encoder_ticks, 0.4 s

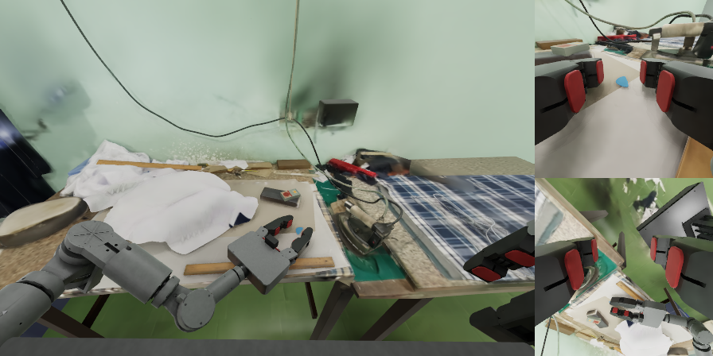R joints 80 37 -23 -107 -32 -109 6, 291 -420 217, 8 12 -99, -79 61 1, 106. L joints 14 89 36 -102 -154 -66 61, 614 -121 30, 71 -67 -19, -69 -72 -5, 77. Torso joints 513. Base. Camera 131 -1 608, 82 1 -58, 1 -100 0
2963,2471,1792,830,1689,809,2122,106,2208,3056,2454,888,290,1293,2745,77,513,0,0,2048

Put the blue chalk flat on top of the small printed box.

2963,2471,1792,830,1689,809,2122,106,2235,3045,2434,896,305,1307,2768,74,513,0,0,2048
